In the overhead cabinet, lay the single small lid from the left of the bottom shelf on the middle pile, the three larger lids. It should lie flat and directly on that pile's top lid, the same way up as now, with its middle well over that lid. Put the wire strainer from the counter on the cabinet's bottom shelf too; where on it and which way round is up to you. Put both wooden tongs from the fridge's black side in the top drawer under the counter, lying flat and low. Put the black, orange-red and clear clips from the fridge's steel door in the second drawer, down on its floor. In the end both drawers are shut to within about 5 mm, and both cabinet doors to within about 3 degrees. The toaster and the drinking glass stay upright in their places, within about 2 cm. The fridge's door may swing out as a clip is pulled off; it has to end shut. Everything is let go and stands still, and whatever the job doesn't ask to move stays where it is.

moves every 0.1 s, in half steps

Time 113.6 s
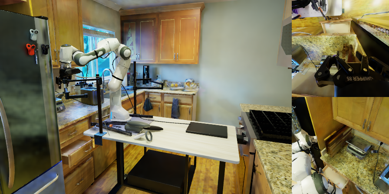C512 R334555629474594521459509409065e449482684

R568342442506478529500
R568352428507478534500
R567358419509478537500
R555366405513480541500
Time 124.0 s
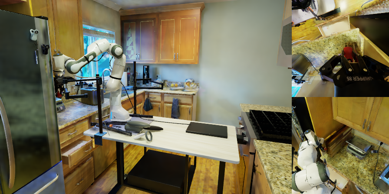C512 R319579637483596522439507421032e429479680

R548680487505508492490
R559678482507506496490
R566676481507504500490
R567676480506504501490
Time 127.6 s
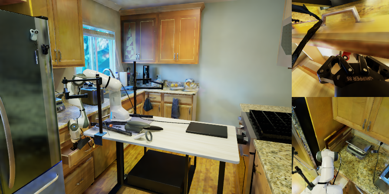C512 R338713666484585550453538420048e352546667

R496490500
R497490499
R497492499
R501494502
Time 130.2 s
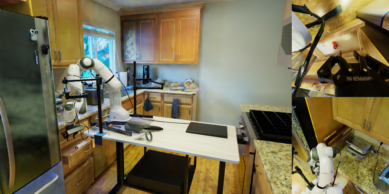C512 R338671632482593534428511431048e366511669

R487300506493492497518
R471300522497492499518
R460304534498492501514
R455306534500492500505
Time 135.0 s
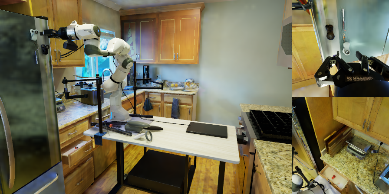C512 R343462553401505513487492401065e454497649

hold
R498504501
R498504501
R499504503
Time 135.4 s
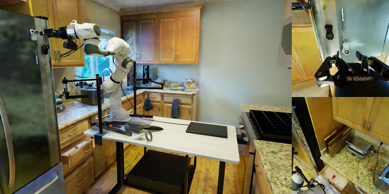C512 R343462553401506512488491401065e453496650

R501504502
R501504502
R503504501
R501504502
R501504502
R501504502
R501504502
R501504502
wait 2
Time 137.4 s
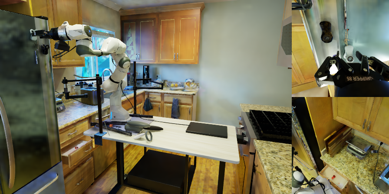C512 R329463556401506513487492401065e448496648

R461502494
R476500491
R487500490
R492498491
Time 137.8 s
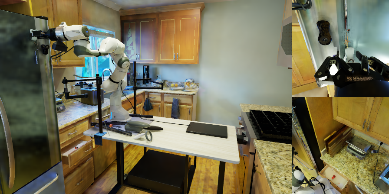C512 R325464556401506513487492401065e446496647

R492496491
R493496493499498498460
R493496493499498498460
R493496493499500498460
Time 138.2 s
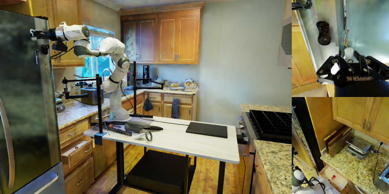C512 R325464555401506512487492401052e446496647

R491494496497500499460
R492494498500500500460
R498496501500502500466
R498496501500502500467
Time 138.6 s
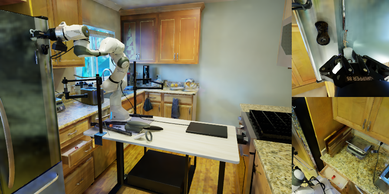C512 R325464554401506511488492401033e446496647

R498496501500502500467
R498496504500502500467
R498496504
R498496504
R498496504
R498496504
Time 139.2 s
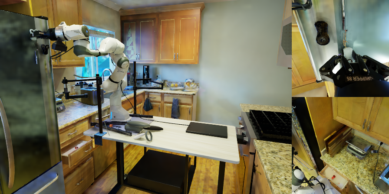C512 R325464554401506512488492401033e445496647

R498496504
R498496504
R498496504
R498496504
R498496504
R498496504
R498496504
R498496504
R520496502
R542494500
R574500506498502497490
R607508510498504492490
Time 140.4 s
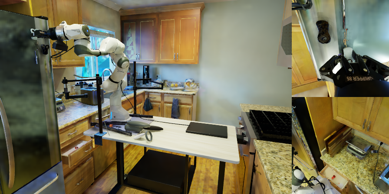C512 R328463555401507513486491401033e447495648

R625542547493510476490
R628576586488518461490
R608608622484522447490
R587628641481524439490
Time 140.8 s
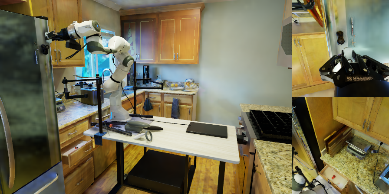C512 R346469566405523522475489404033e454493655

R567642647479524435490e538464604
R558650648479526435490e534470601
R541656646479526440490
R531658645480526444490
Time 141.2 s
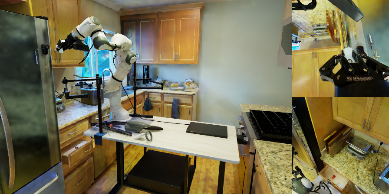C512 R352487588420553530459490409033e457489668

R509664640481526450490
R492666636482526455490
R470666631485524460490
R457664625484522466490
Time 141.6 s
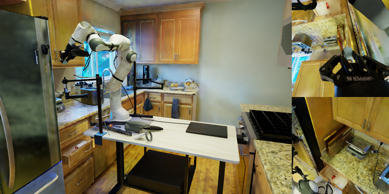C512 R348508607439571535446495416033e458486677

R442660616484520470490
R433658609484518474490
R425656600486516478490e485492514
R421654593487514480490
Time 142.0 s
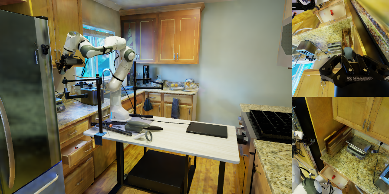C512 R334528623452580537437498422033e454484679

R421658586487514480490
R424660582488512481490
R435670573488512481490
R445676567490512483490
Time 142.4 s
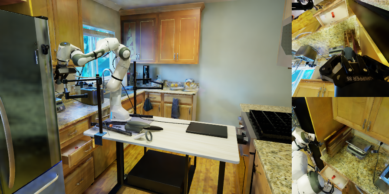C512 R320550635462586536432501426033e445482678

R465686554492510486490
R480692548494510490490
R507700531496510493490
R526702519497508495490
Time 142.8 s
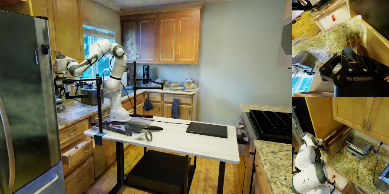C512 R315577642469589534429503429033e432480679

R553700505498506497490
R570696495
R586692487
R596688481
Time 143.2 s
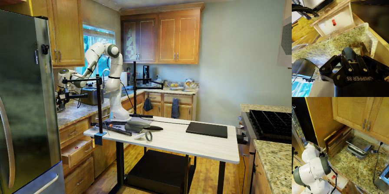C512 R322603641470589535429504430033e419480680

R600688479
R601692478499502498490
R598696475497502495490
R596704474495502489490
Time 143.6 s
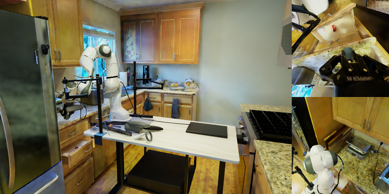C512 R332627637467588534430501429033e398485683

R587706482498504482490
R573704486500504481490
R542702495504504476490
R518702503505502474490
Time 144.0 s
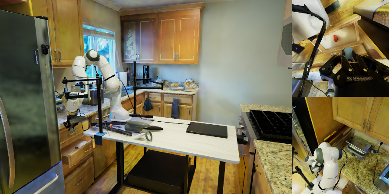C512 R339653635475591532429505430033e373500684

R496690512511504479490
R485678518515504486490
R481662523520502497490
R480648524524500504490
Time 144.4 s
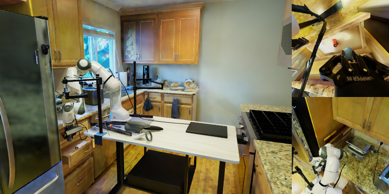C512 R333676638482591537427513432033e357520681

R486636534526494508490
R491630543526488508490e477606420
R502616548521482504490e485586434
R511602552517478501490
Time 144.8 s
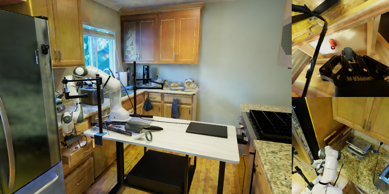C512 R329694643478587544430518431033e352535675

R519588554512474497490
R525578555510472494490
R529570555506470491490
R532562553504470488490
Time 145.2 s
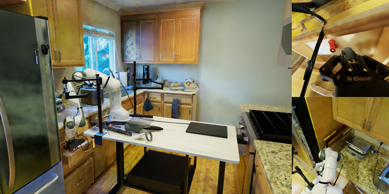C512 R329705650475586545438521425033e350544674

R532552544504472488490
R533542538504474488490
R530526526504480491490
R527516517503486493490
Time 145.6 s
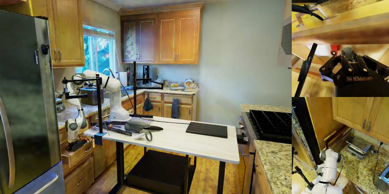C512 R330711655474586543445524420033e349547674

R525506510503490493490
R524504509502490496490
R525502510502492496515
R526502512502492496515
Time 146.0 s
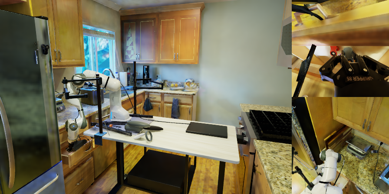C512 R330712655474587543446524419036e349548674

R526500512502494496515
R520498509503494498509
R513494506
R504492502
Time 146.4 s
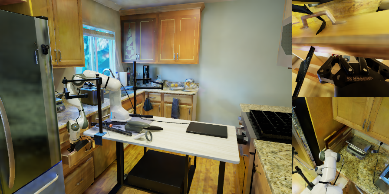C512 R333713656474586543449526418048e349548672

R498490501
R495490503
R495490503
R497492502
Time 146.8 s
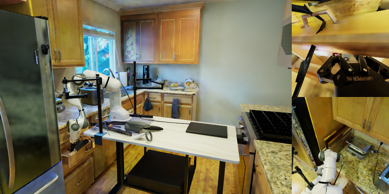C512 R333712656474586543450526418048e350547672

R500496500
hold
hold
hold
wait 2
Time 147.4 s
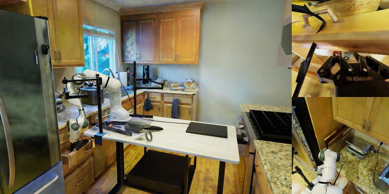C512 R333712656474586543449526418048e350547672

R496486486499508503500
R492472472499516506500
R487446452499526510500
R486424438498534513500
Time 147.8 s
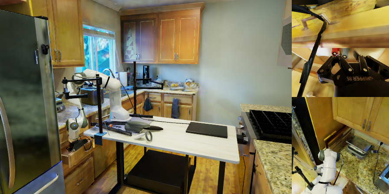C512 R332708652474586543443522421048e350544672

R487404433498534513500
R495392435497534511500
R517376443492526502500
R534362453488520496500
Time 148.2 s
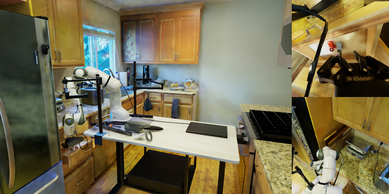C512 R330694640477588542431515429048e353534671

R552350470488510491500
R563344485485502488500
R561328500494490499500
R554316511503484512500e622328515
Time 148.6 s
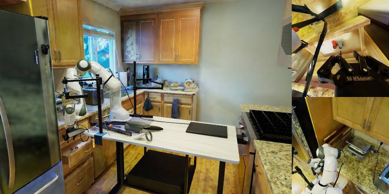C512 R336677634479591536430512430048e358519676

R524304523509484515518e645328510
R497298530510488517518
R467294534510492513515
R450296538507494507506
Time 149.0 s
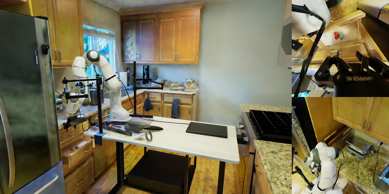C512 R337648637470588538433509427066e379496679

R442300543
R439306542502498499500
R437310539501498497500
R437312534500498496500
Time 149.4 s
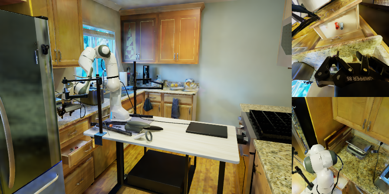C512 R326621643471587539432510428066e403483682

R441312527
R443312518498496497500
R454308509501494497500
R463304501502494496500
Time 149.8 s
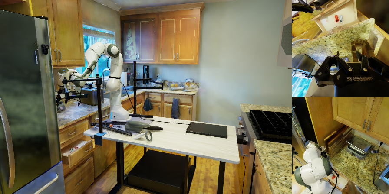C512 R317595647470587538432509427066e423479681

R482304485503490498500
R497304472503488501500
R520308457504484502500
R536312447505482504500
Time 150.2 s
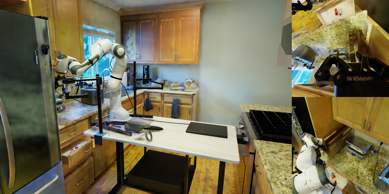C512 R315567646464585539434507425066e437480682

R556320438507478507500
R570326431509476511500
R587338423510472513500
R598346419511472514500
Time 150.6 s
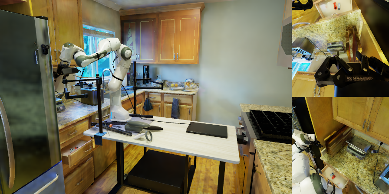C512 R323541637452578539442505419066e451482684

R606356413512470516500e592532509
R609362410513470518500e588536505
R606366402515470521500
R605370396516470523500
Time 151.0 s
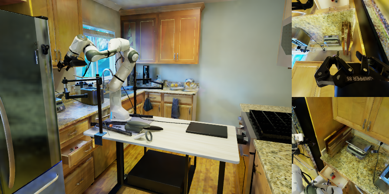C512 R338521624436568535454502411066e464487686

R595372388517470527500
R587370381519470531500
R569374371520470537500
R557378359520470540500
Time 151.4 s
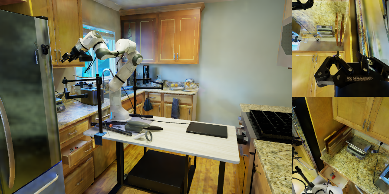C512 R349505609421553529466500406066e471491686

R533390351518472545500
R512398340513474548500
R492420353509478546500
R479436367506482541500e493520413
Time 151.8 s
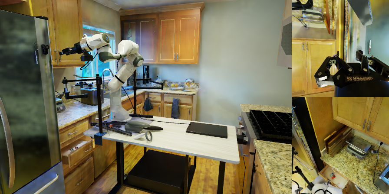C512 R354490586406527519480501402066e473494678

R476450393504486533500e494520422
R479456409503490528500
R486460427502492522500
R492462437502494518500
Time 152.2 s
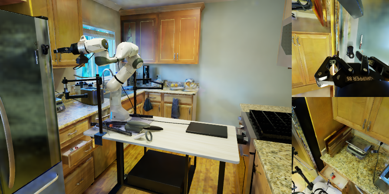C512 R350487575402513514486501401066e473497669

R497468453500496512500
R501470467500496507500
R503474475
R505476478
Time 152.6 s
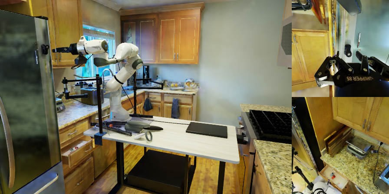C512 R350486573401509514486501401066e473498667

R504478479
R504478479
R501482483
R499490487
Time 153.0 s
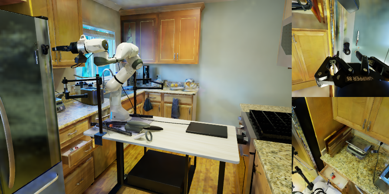C512 R350483571401507513487500401066e473498666

R498498492
R498502497
R500504500
R498506501
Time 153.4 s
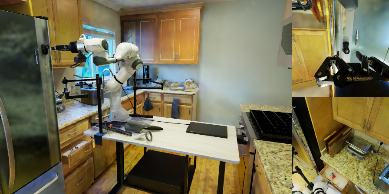C512 R350482570401507512487500401066e473498665

R499506503
R501506502
R501504502
R504502502
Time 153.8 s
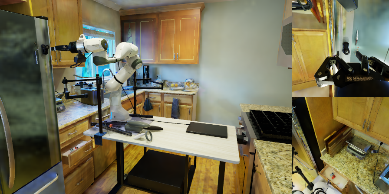C512 R349483570401508512488500401066e472498665

R504502502
R504502502
hold
hold
